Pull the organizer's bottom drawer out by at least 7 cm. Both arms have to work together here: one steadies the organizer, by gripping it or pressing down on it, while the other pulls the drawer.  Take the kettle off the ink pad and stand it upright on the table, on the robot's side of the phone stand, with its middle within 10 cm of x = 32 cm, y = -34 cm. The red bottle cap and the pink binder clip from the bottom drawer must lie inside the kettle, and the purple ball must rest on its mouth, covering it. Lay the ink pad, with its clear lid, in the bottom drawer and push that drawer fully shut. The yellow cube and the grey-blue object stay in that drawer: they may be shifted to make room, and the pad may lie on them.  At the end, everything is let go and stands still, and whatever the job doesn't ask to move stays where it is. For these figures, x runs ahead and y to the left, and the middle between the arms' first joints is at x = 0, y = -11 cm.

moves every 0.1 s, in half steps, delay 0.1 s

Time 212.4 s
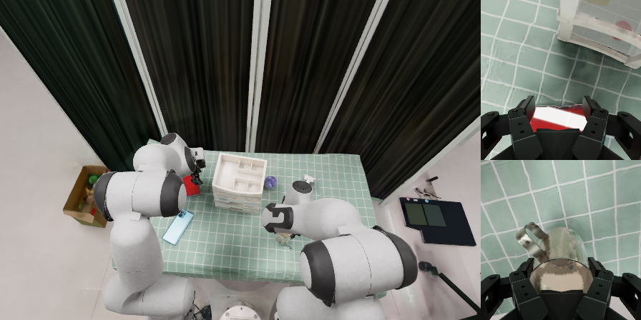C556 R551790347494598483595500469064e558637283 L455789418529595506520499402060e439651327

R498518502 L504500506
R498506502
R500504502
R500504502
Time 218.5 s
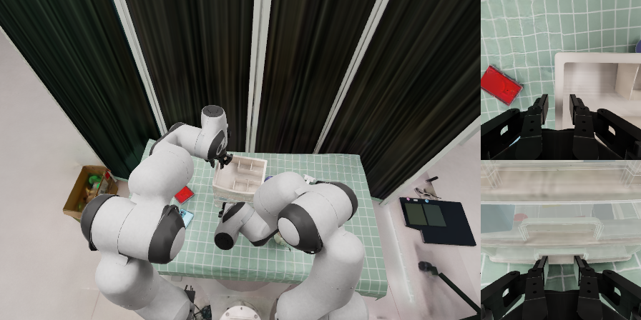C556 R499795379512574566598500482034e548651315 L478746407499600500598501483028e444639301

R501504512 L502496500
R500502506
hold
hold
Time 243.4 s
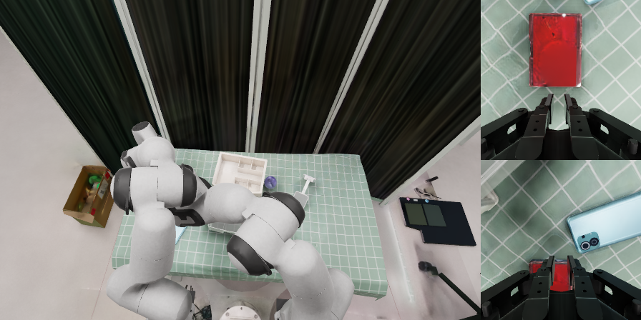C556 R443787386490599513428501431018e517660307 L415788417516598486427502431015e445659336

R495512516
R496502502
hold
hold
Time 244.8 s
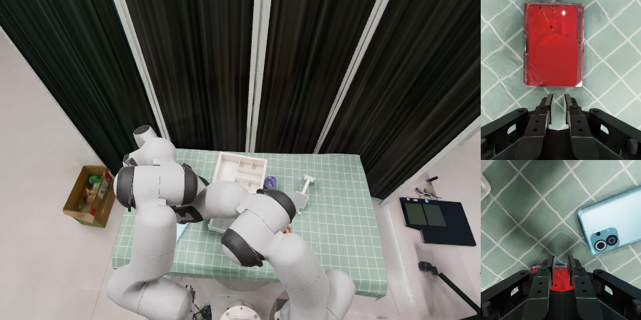C556 R443795389491599512427502432018e514667312 L415795417515598486428501431015e445662339

R496514502 L500514502
R496508502 L498508502
R496502502 L500504502
hold
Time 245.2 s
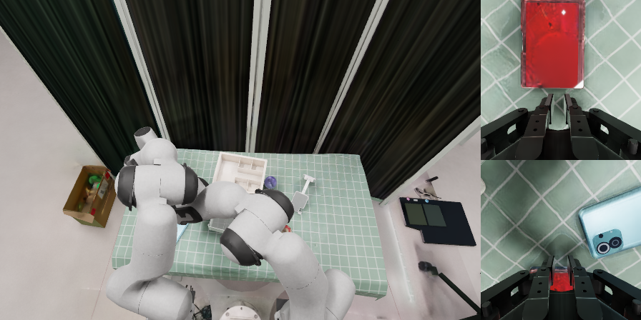C556 R442797390491599512427502432018e513668313 L414797417515598486428501431015e445663339

hold
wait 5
R500504500 L500504500
R500508500 L500508500
R498508502 L502508498
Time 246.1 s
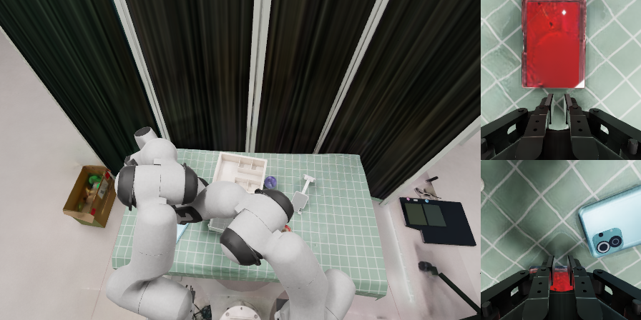C556 R442798390491599512427502432018e513669313 L415797417516598486427502431015e445664340

R496506504 L502508498
R496504504 L504504498
R496502504 L504502496
R492502506 L506500494
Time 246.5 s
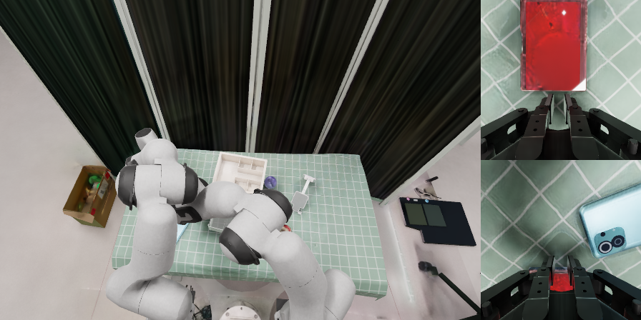C556 R442799390491599512427502432018e512670314 L415798417516598486427502431015e445664340

R491500509 L507500490
R491500511 L511500487
R489500513 L515500483
R495478510502498502500 L519478481496498498500
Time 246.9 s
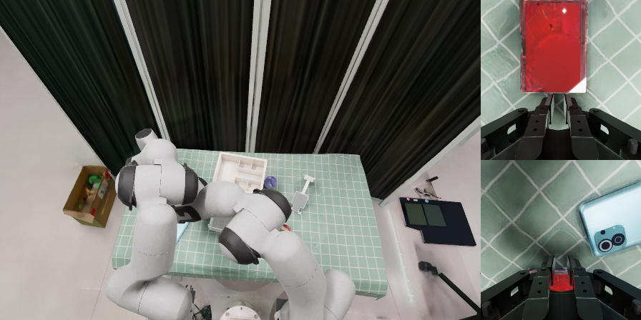C556 R441799391492599511427502432018e512670314 L415798417515598487427502431015e445663339

R500456506 L525456476496496498500
R512426499504494504500 L534430468496494496500
R520412493504490504500 L540424459496492496500
R520424471502484504500 L536436432496486498500
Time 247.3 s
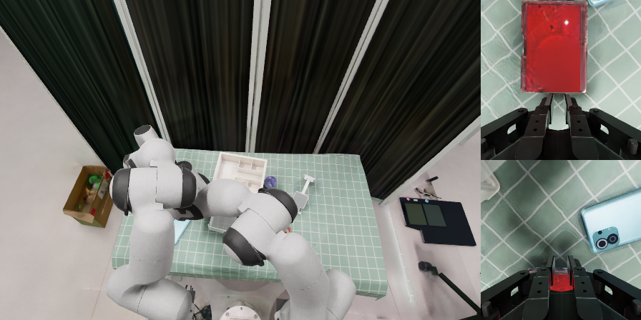C556 R445788389492599511430502428018e517663311 L418786414516598489431503428015e444655330

R517438453502480504500 L528450410496480500500
R510466431504476504500 L521476384496476498500
R505482426504474504500 L516490377498474498500
R524494430504474504500 L537502381498474498500
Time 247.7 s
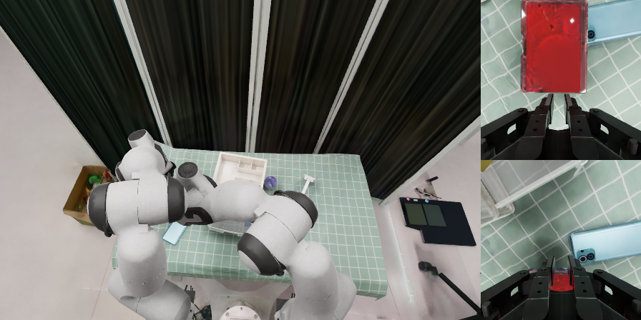C556 R450780375490599508444501417018e526652303 L419779395517598491444502417015e440644314

R544496441502474502500 L560502394500474500500
R572492463502478504500 L591502422498480498500
R579490477502482504500 L602502440498484500500
R583490489502486504500 L609502455498486500500
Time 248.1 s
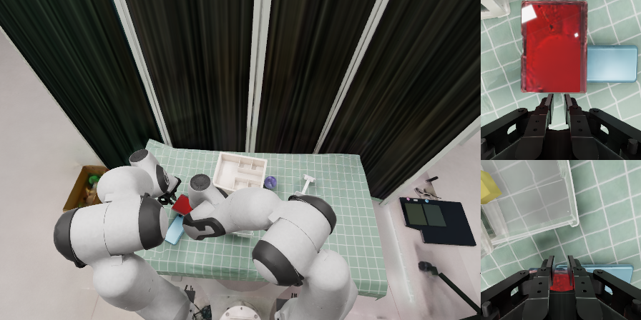C556 R466781365490599506458501409018e534645297 L432779380518598494459502409015e434638299

R583490489502488504500 L610502459498486500500
R579492489502486504500 L608502459498486500500
R580492491504486504500 L608500461498486500500
R582492491502486502500 L612500461500486502500
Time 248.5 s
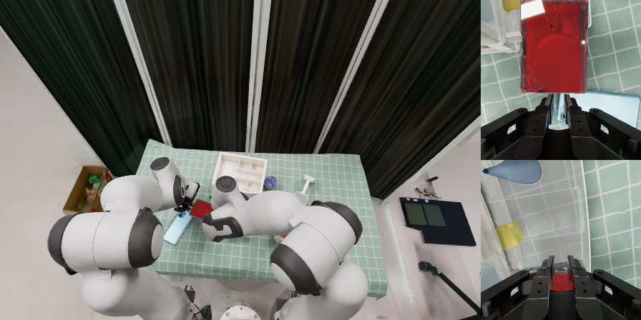C556 R487781362490599504468501405018e543641291 L452779373517598496468502405015e434637293

R581490489502486502500 L610498461500486500500
R577490489502488500500 L608498463500488502500
R571490490502488500500 L604498465500488502500
R552492495502490500500 L584498471500490500500
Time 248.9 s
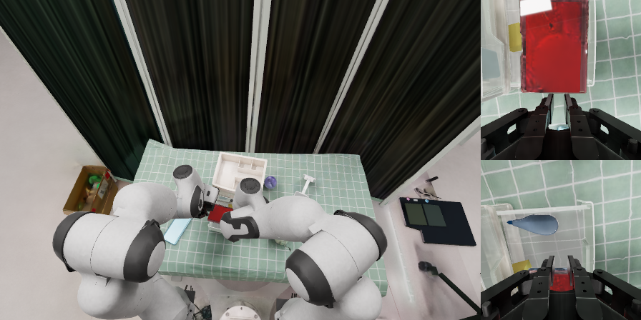C556 R507780359491600503477501403018e550638286 L471779367516599498478502402015e436636291

R536492496502492502500 L569498478500494500500
R504492500 L539498486
R490492501 L523498491
R478492505 L514498495
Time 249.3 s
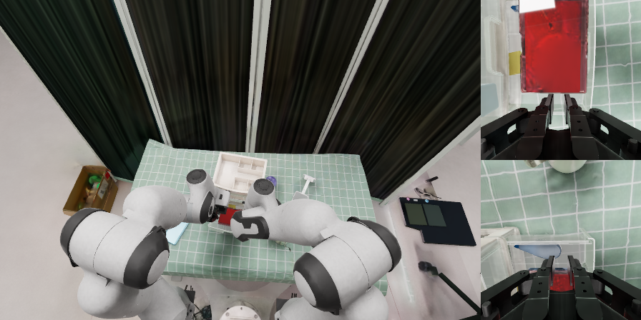C556 R514780358491600502480500402018e553637283 L477779365515599499481502402015e438636290

R480494503 L514498495
R480494503 L516498493
R480494503 L516498493
R480494503 L516498493
R480494503 L516498493
R480512505 L516516495
R480530507 L514532497
R480542507 L516546497
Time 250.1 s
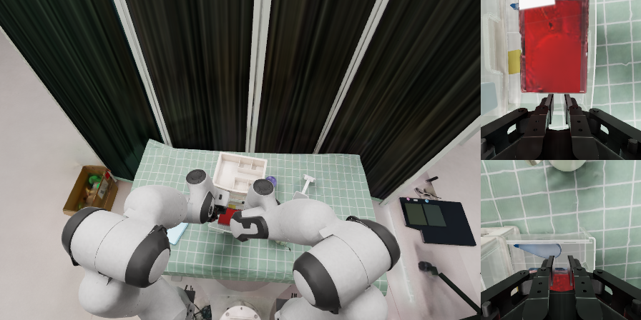C556 R513782359491600502480500402018e553637284 L477781365515599499481502402015e439636292

R482540507 L516542497
R482526505 L518528497
R482516505 L516518495
R490504503 L512506497
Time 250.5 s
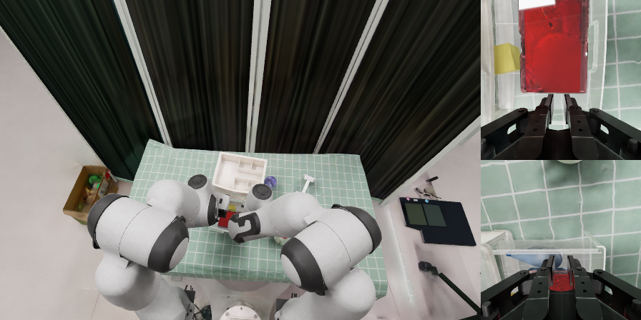C556 R513790359491600502480501402018e548640292 L477790365515599499481502402015e447639299

R498498502 L506500500
R502496502 L502496500
R506496500 L496498500
R506496498 L496498498
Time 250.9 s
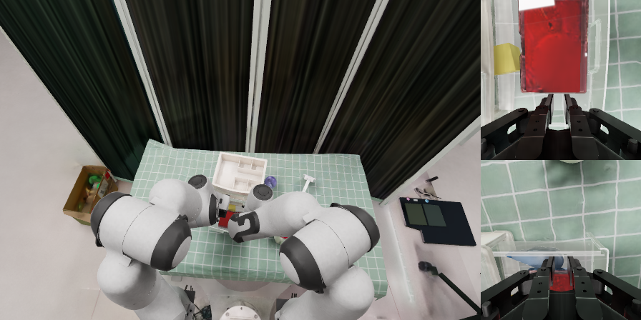C556 R514790359490599503480501402018e548640293 L477790366516599499480502402015e448639300

R504498498
hold
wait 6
R500472500 L500476500
R500446500 L500452500
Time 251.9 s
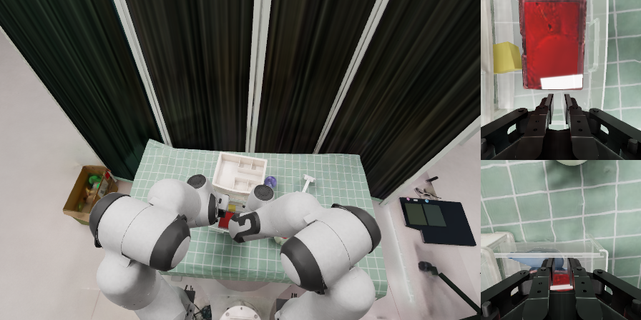C556 R514789359490599504480502402018e549639290 L477789366515599499480502402015e444638297

R497438488503484492500 L492420500
R495452476509468485500 L482412501498498502500
R486484467513454477500 L442420510501498512500
R482496463514442475500 L411434516501500518500
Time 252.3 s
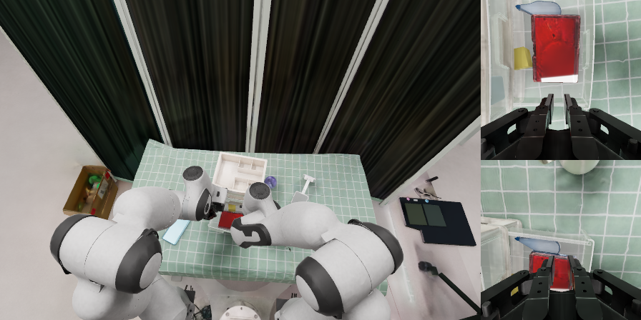C556 R512779356496600507498507400018e554636281 L474774366515599499481502402015e434636286

R482504465516440473500 L397456516501500520500
R484502467518442475500 L409468516501500516500
R484500467518442475500 L441482512501500512500
R482500467518442475500 L458488509501500510500
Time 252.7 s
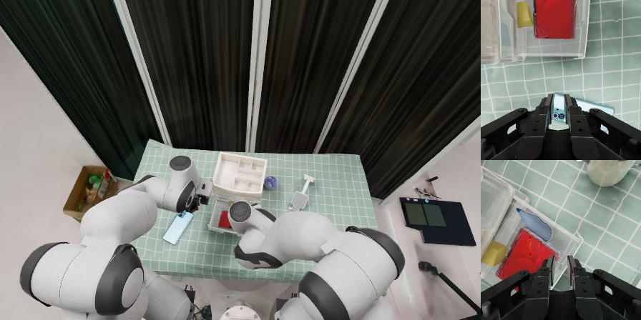C556 R507779347509597522550514415018e554636276 L454764370502600500480500402015e427636276

R480502469518442475500 L482492505
R480504471518442475500 L494496502
R476508473516440475500
R473512478516440475500
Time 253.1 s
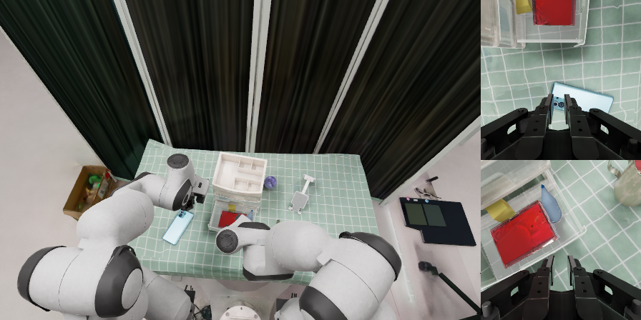C556 R502780340513591539585510448018e551636275 L451763370500600500480500402015e427636274

R460532495517446479500
R449552513515452481500
R460552537509470487500
R479540549504488494500
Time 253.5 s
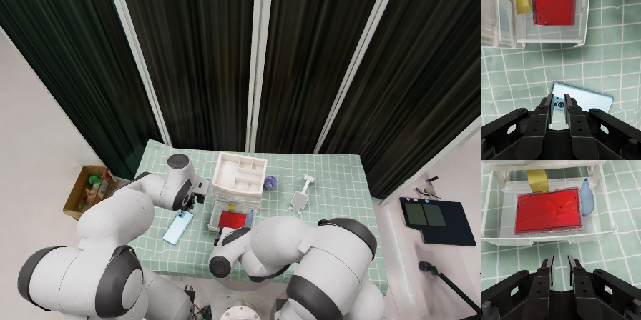C556 R494789341510586551598500480018e545638283 L451763370500600500480500402015e427636274

R497510548
R504500540
R509494552
R512494569
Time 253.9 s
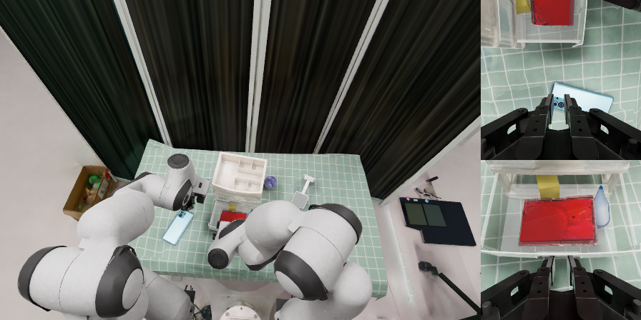C556 R494789350510585552598500482018e542641293 L451764370500600500480500402015e427636275

R513496583
R513498583
R513494579
R513494579
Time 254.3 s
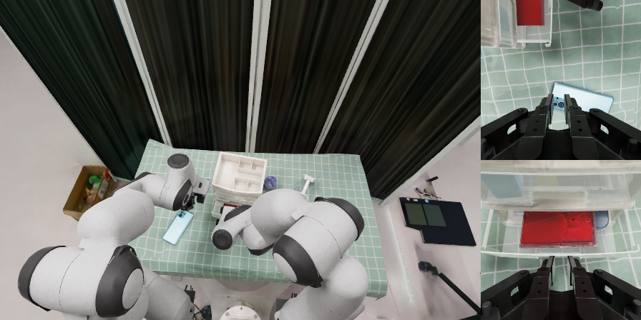C556 R497788366510585552598500481018e544643298 L451764370500600500480500402015e427636275

R510496562
R507500544
R504500526
R503498522
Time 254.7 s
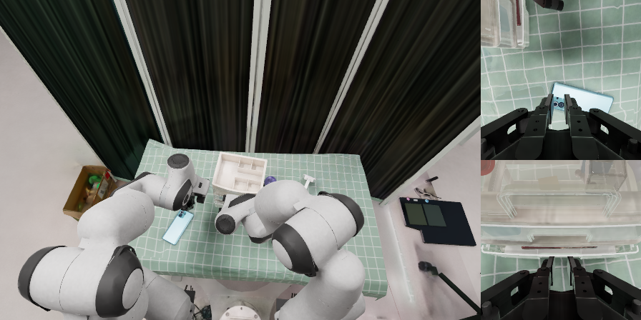C556 R499787375510585552598500482018e544644302 L451764370500600500480500402015e427636275

R503500514
R502502506
R500502502
hold
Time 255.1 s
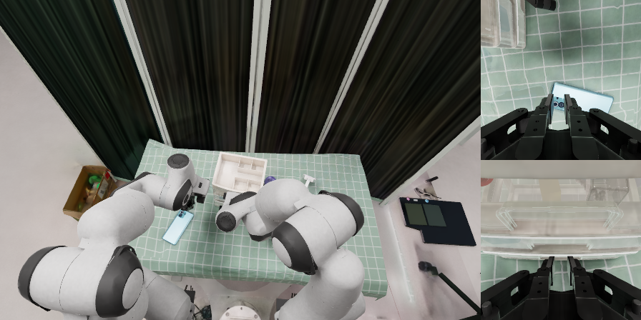C556 R499787377510585552598500482018e544645303 L451764370500600500480500402015e427636275

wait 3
R502502506
R503500510
R502500508
hold
hold
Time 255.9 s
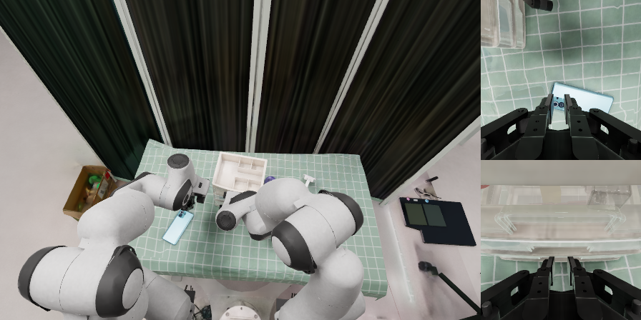C556 R499787378510585552598500482018e544645303 L451764370500600500480500402015e427636275

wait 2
R497496480502500500540
R493494456502500500540
R493450454500502502540
R496410474498504502540
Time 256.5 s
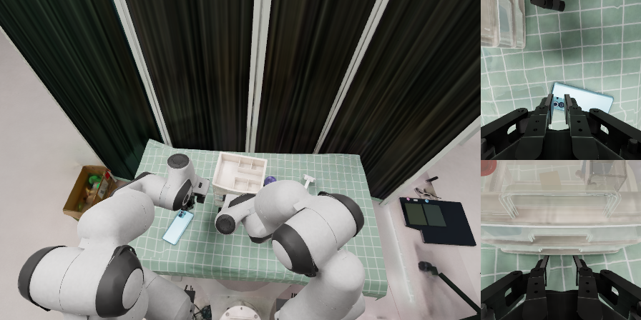C556 R498785372510585552598500481038e546642296 L451764370500600500480500402015e427636275

R502374498496504502540
R505378492494504502539
R503378488494504502530
R503374492496504502522
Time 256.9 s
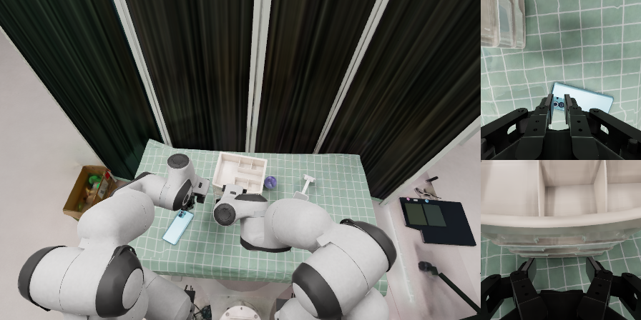C556 R498762373509586550598502479067e553637278 L451764370500600500480500402015e427636275

R503376492494506502513
R504380494494506502505
R512382505490508505500
R521384515489512509500
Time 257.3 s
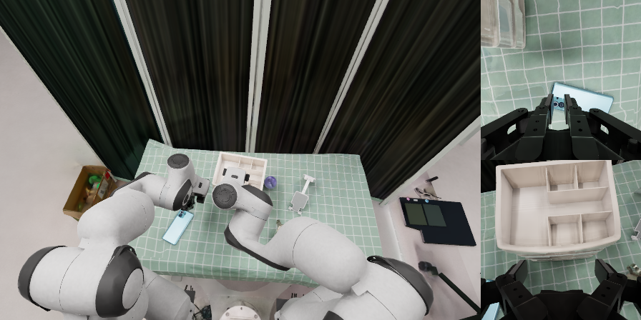C556 R499732373509588547596505473085e563636260 L451764370500600500480500402015e427636275

R551414543479524517500
R570442562473534524500e498496526
R585482579468536526500e482494557
R581498585468536526500
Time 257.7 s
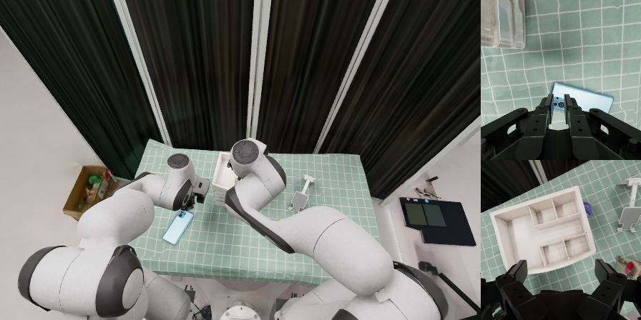C556 R511718383504595532588512454085e566636261 L451764370500600500480500402015e427636275

R579504581468538526500
R581500583470538528500
R581502581470538528500
R581508581470538528500
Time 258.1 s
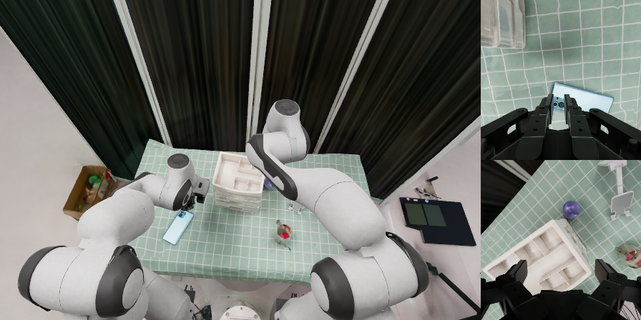C556 R530719401491599511567515427085e561636279 L451764370500600500480500402015e427636275

R565544572471532524500
R552574561475526524500
R524608533485518515500
R509618513493510508500
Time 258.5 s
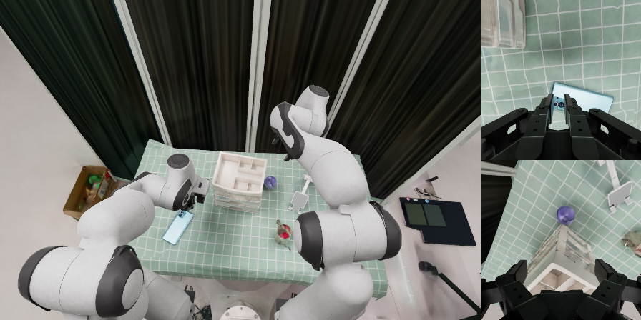C556 R545731415475597496546509411085e557642299 L451764370500600500480500402015e427636275

R492620499496506504500
R494624498496504504500
R498626502496504504500
R498624502496506504500
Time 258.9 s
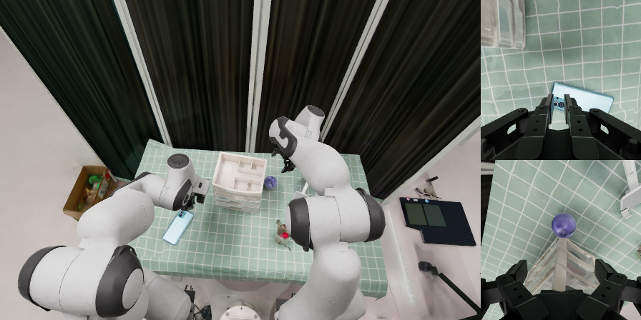C556 R546761416471596493541506409085e554648312 L451764370500600500480500402015e427636275

R496610502498506504500
R496598500498504504500
R494568500
R494544500
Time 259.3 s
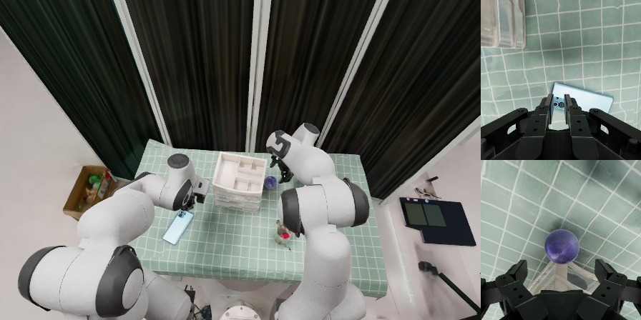C556 R546782416469595493538505408085e553655321 L451764370500600500480500402015e427636275

R494514502
R494502498
R496498498
R496498498
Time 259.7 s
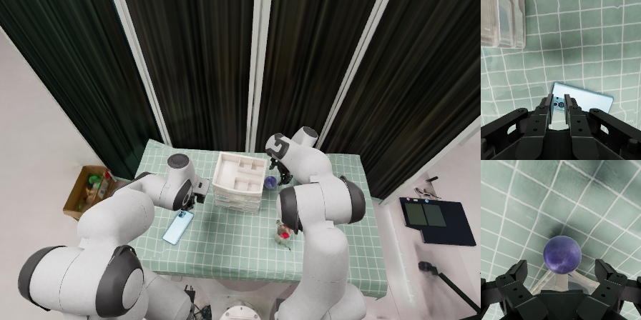C556 R546784416469595493538506408085e552657323 L451764370500600500480500402015e427636275

R496498496
R496498496
R496500496
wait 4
R496516496
R494532494
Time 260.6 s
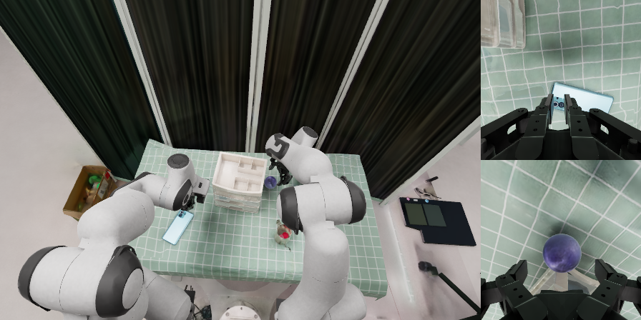C556 R545784416469595493538505408085e552657324 L451764370500600500480500402015e427636275

R490546495
R488546499
R488534501
R492526500
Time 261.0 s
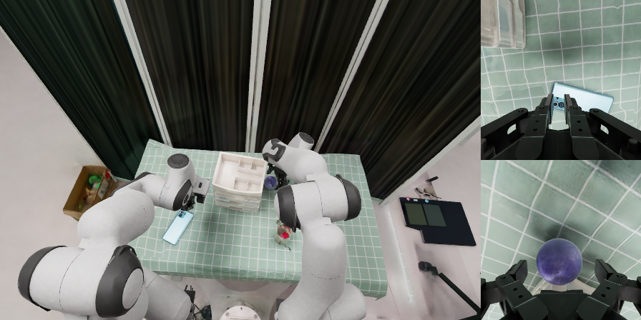C556 R543793414469595493538505408085e551660326 L451764370500600500480500402015e427636275

R496512502
R500504502
hold
hold
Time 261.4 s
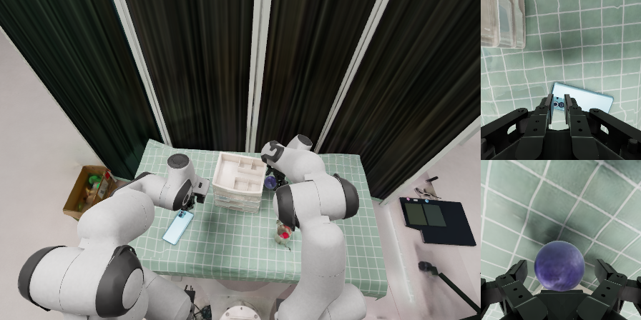C556 R542794414469595493538506408085e551661327 L451764370500600500480500402015e427636275

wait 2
R500500502500500500460
R500500502500500500460
R500502502500500500460
R500502500498500500460
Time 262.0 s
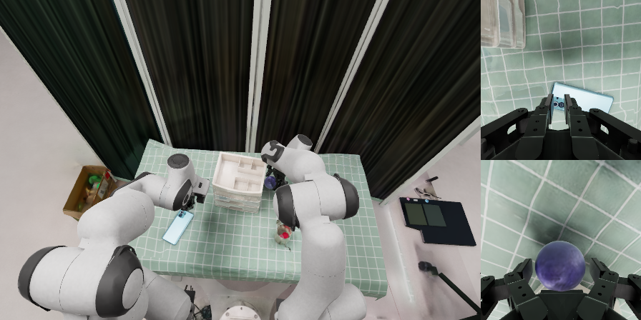C556 R542794415469595493538506408063e551661327 L451764370500600500480500402015e427636275

R500502500500500500460
R500502500500502500460
R510474499500502500460
R518446499500500500460
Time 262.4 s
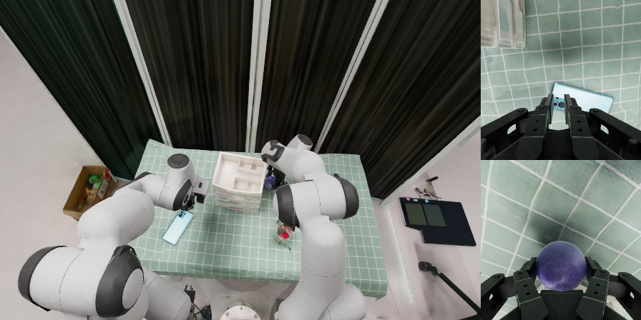C556 R543794415468595493537506407058e551659325 L451764370500600500480500402015e427636275

R523426454502500494490
R518428409501500488490
R510446371503500482490
R508448373505500482490
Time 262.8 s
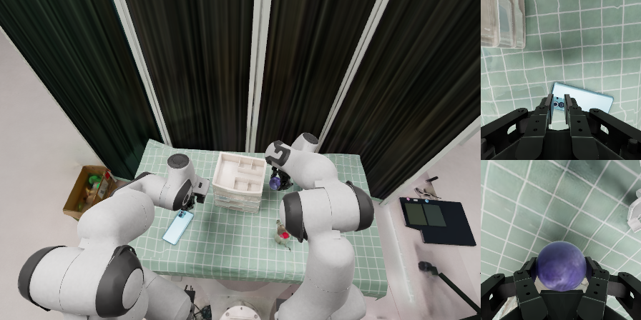C556 R546779400475597494538504408058e554648310 L451764370500600500480500402015e427636275

R516456373505500482490
R518462367503500482490
R516474365505502480490
R512480367505502480490
